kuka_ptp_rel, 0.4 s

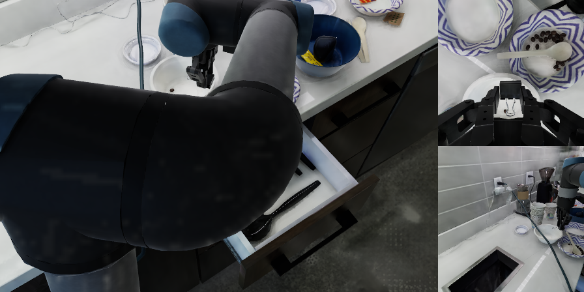R joints -174 -72 98 -116 -89 98, 570 194 104, 1 2 -100, -100 5 -1, 28. Camera -24 -12 811, 52 15 -84, 28 -96 0

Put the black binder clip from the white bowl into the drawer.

PTP_REL {A1 -13.09, A2 -8.07, A3 11.64, A4 -4.90, A5 3.67, A6 -12.95}
GRIP(0.0)
